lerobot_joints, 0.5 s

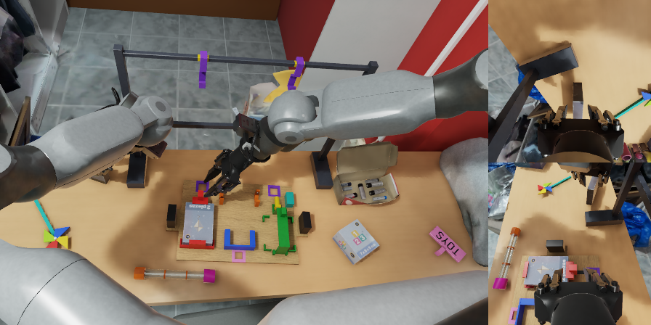R joints 45 76 -99 90 95 -25 -18, 447 143 89, -1 51 -86, 99 -11 -8, 44. L joints 144 42 -87 -89 21 23 72, 544 404 71, 22 45 -87, -90 44 -1, 44. Camera 15 232 873, 53 -20 -83, -16 -98 14
{"right_j1.pos": 44.5, "right_j2.pos": 75.7, "right_j3.pos": -99.0, "right_j4.pos": 90.4, "right_j5.pos": 95.3, "right_j6.pos": -25.2, "right_j7.pos": -18.4, "right_grip.pos": 50, "left_j1.pos": 143.8, "left_j2.pos": 42.1, "left_j3.pos": -87.4, "left_j4.pos": -89.1, "left_j5.pos": 20.8, "left_j6.pos": 23.3, "left_j7.pos": 71.7, "left_grip.pos": 50}

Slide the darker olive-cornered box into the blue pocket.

{"right_j1.pos": 44.5, "right_j2.pos": 75.7, "right_j3.pos": -99.0, "right_j4.pos": 90.4, "right_j5.pos": 95.3, "right_j6.pos": -25.2, "right_j7.pos": -18.4, "right_grip.pos": 50, "left_j1.pos": 146.2, "left_j2.pos": 42.4, "left_j3.pos": -87.0, "left_j4.pos": -86.3, "left_j5.pos": 20.9, "left_j6.pos": 22.4, "left_j7.pos": 69.0, "left_grip.pos": 49}
